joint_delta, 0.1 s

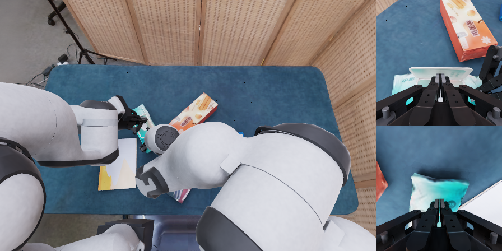R joints 43 27 6 -138 12 190 122, 396 173 52, 28 32 -91, -75 66 0, 1. L joints 19 8 -16 -148 -89 149 96, 464 206 99, 36 -53 -77, -83 -56 -1, 1. Camera 137 11 862, 38 1 -93, 4 -100 1

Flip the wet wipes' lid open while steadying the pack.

R497507501503495497496499 L490502492508495505482499
